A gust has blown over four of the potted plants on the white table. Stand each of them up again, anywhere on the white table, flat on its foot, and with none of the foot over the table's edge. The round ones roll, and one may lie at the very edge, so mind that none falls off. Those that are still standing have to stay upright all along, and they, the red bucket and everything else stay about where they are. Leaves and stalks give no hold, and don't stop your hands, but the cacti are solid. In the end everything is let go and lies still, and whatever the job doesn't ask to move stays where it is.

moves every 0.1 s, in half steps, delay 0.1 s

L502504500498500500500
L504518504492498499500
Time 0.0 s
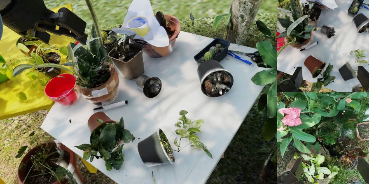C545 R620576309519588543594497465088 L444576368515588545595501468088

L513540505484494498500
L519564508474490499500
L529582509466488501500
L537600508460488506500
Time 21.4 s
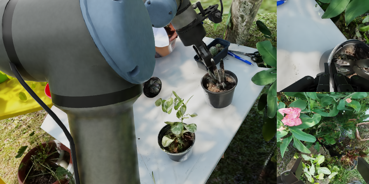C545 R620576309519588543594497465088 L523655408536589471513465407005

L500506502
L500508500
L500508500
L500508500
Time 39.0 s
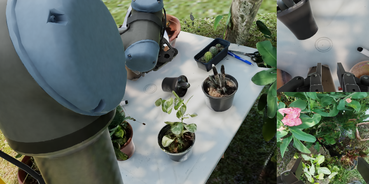C545 R620576309519588543594497465088 L468653420479594527422500437028

L518516500503484494540
L526522499505478491540
L524520500505480491540
L522518502505480491533
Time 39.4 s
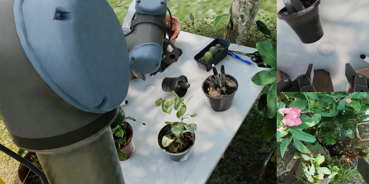C545 R620576309519588543594497465088 L471655420480594527428504430061

L524520500505480491520
L526522499505480491508
L524518502505482491500
L524520500505482491500
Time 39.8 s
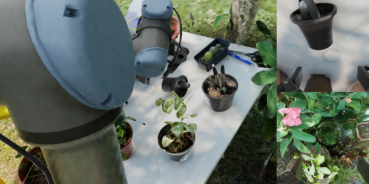C545 R620576309519588543594497465088 L476659420481594527438510422087

L524520500505480491500
L524520500505480491500
L522520500503480494500
L516512500502488496500
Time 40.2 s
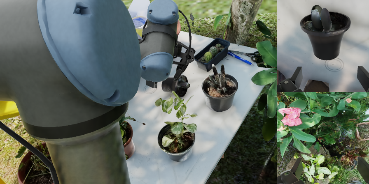C545 R620576309519588543594497465088 L480662420483594528449516416087

L512510501502494498500
L510512499
L512516499
L510518497
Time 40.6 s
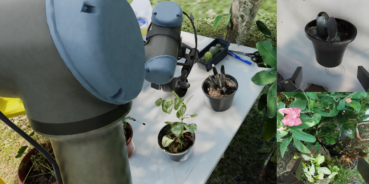C545 R620576309519588543594497465088 L482665420483594528452517414087

L508514497
L508514497
L508512497
L508512497
